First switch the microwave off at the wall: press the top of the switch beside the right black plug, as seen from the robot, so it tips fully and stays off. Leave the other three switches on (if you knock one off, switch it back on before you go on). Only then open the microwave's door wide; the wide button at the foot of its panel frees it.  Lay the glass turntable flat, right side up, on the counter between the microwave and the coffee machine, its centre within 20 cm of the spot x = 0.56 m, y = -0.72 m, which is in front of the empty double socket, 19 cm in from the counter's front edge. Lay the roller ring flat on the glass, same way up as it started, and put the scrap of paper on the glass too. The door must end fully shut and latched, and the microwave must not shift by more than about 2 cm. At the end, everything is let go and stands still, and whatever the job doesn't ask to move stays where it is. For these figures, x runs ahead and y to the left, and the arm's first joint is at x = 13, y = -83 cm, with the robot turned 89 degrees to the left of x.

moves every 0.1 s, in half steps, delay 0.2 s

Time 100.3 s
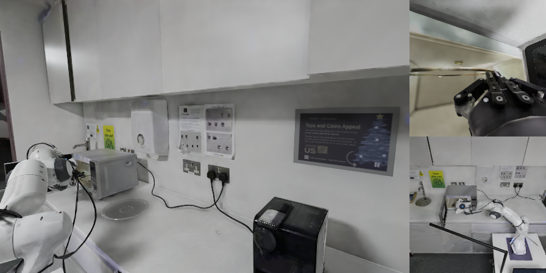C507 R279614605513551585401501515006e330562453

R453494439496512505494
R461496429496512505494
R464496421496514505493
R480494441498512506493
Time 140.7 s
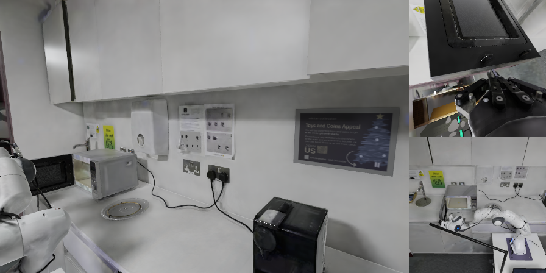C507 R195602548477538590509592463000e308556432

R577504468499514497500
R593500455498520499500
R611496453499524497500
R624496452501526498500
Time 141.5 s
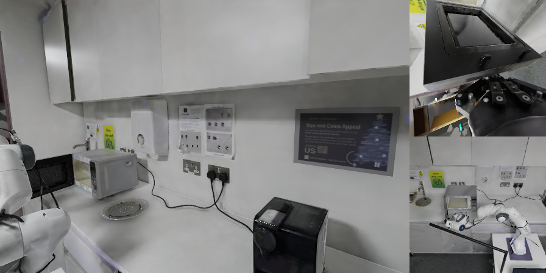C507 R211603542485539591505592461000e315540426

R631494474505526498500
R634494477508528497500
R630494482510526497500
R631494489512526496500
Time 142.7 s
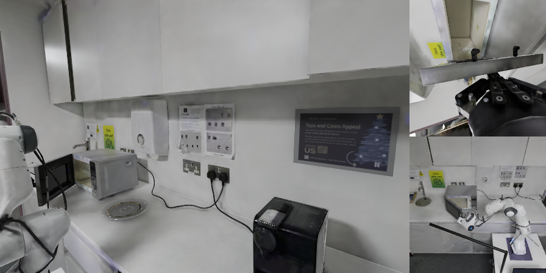C507 R257604537514530594496595470000e328523415

R601486516515526495500
R601486523517526496500
R596486525515526495500
R594486533515526495500
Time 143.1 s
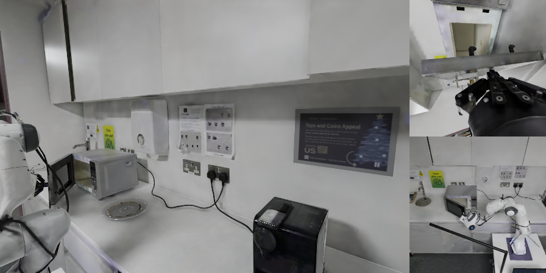C507 R271604540525525594494597475000e330521415

R594488539515528495500
R579490535512524496500
R574494540512526496500
R572496546513528494500
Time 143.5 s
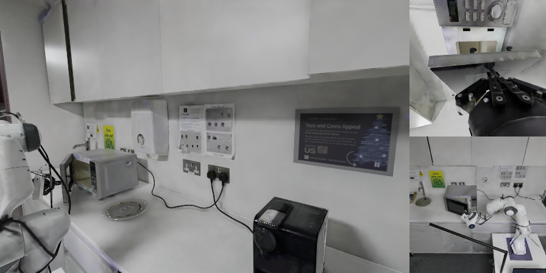C507 R284603545535520591493598481000e331522416

R568498551513528494500
R562500555510526495500
R556500554510524497500
R550500554507520498500
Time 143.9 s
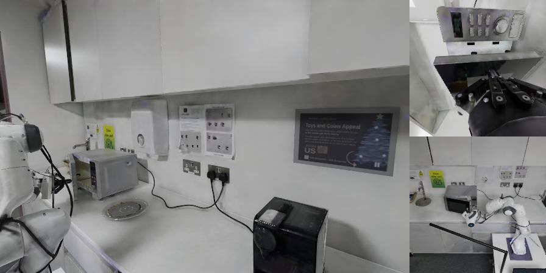C507 R296602550544515588494599486000e330523419

R543500549507516498500
R537498547505514498500
R532500545504512500500
R527498545504508500500
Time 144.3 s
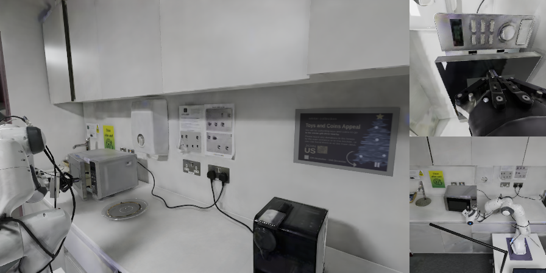C507 R304603557550512586494599489000e329525422

R522500543502506501500
R520500542
R521500545
R521500545
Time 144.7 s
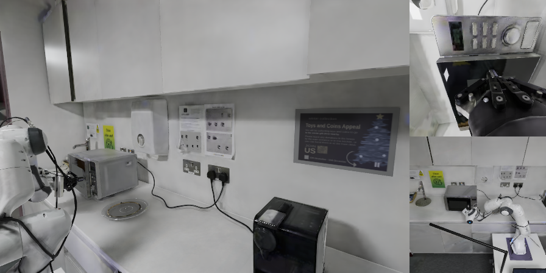C507 R308602560552511585494599490000e329527424

R523500546
R526500549
R527500551
R530500555
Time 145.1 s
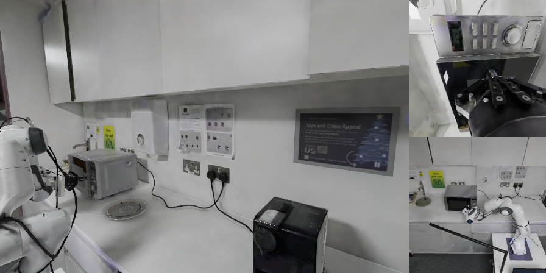C507 R308602561552512585494599490000e330527424

R529500552
R526500549
R521500545
R517500539
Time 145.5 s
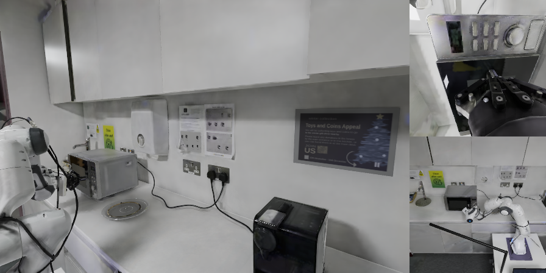C507 R310602563552512584493599490000e330527425

R514500536
R511500532
R508500529
R511498528
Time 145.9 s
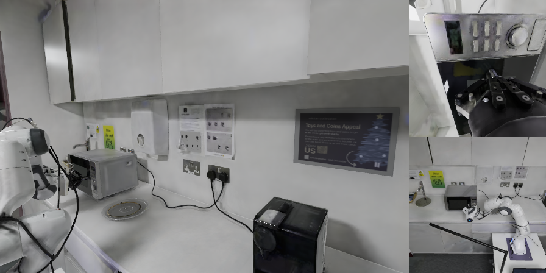C507 R311603564553512584493599490000e330528426

R511498526
R500500500500500500500
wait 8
R487494473500500500514
R476490447
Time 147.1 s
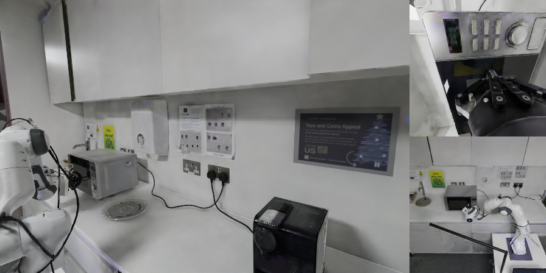C507 R311603565553512584493599490000e330528426

R472488440
R477476416500500500507
R485468402500502500505
R494464396
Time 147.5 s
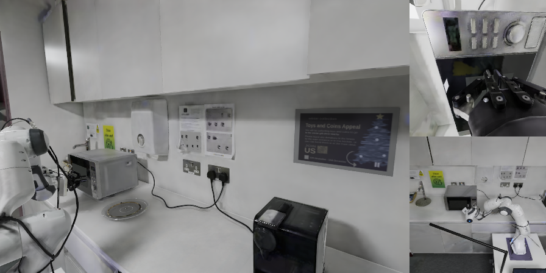C507 R309603563552512585494599490014e330527425

R499470409
R503472415501504503516
R506478420501504503516
R504480424501504503513
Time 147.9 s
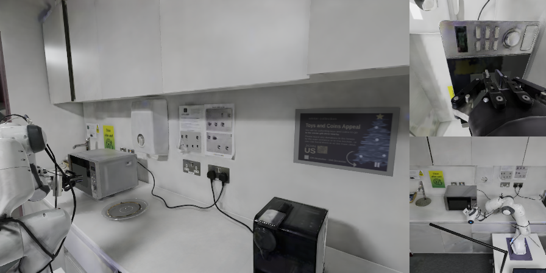C507 R307600556551512585494599490020e331524421

R503480428
R501480432
R502480436
R501482438
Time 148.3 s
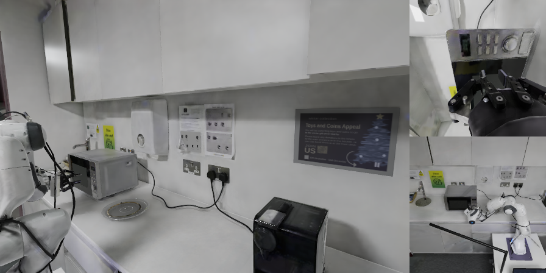C507 R308598551551512585494599490035e334521418

R501482438
R499484442
R500486446
R499488452
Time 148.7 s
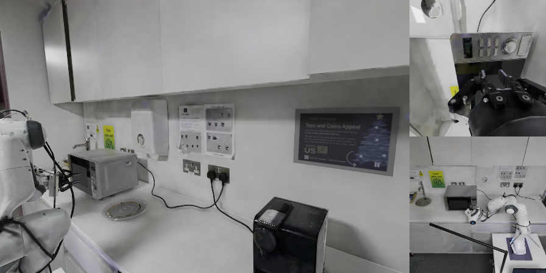C507 R309597548551512585494599490035e335519416

R499490454
R497490458
R497490458
R498492463
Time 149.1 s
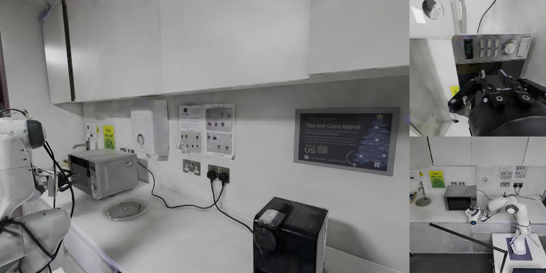C507 R309597547551512585494599490035e336518415

R500494474
R503496486
R505500498
R503502503
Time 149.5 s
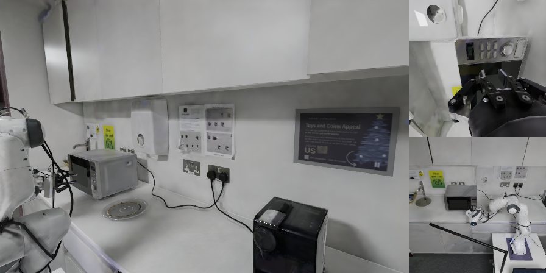C507 R308595542552512585493599491035e337517413

R502504507
R500504506
R500502506
R500502506
R500502506
R500502506
R500502506
R498502506
R496502505
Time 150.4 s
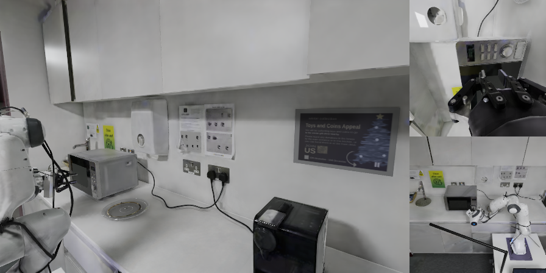C507 R309595541553512584493599490035e338517412

R496502505
R496502505
R496500505
R496500505
R497500503
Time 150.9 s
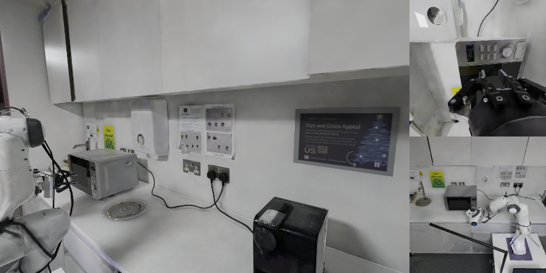C507 R309595541553512584493599490035e337517413

hold
hold
hold
hold
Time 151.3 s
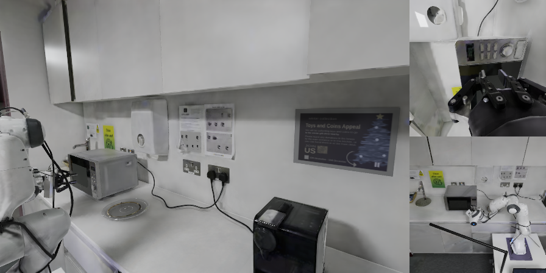C507 R308595542553512584493599491035e337517413

hold
hold
hold
hold
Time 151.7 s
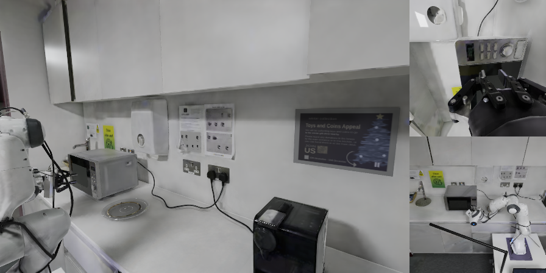C507 R308595542553512584493599491035e337517413

hold
hold
hold
hold
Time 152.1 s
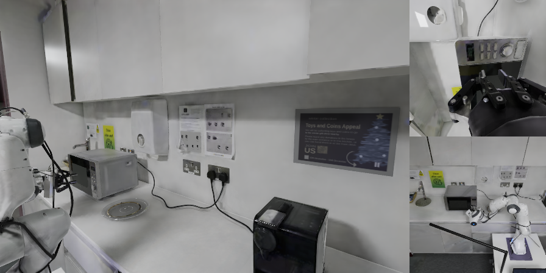C507 R308595542553512584493599491035e337517413

hold
hold
hold
hold
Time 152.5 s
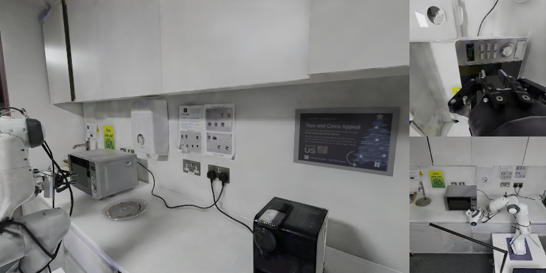C507 R308595542553512584493599491035e337517413

done
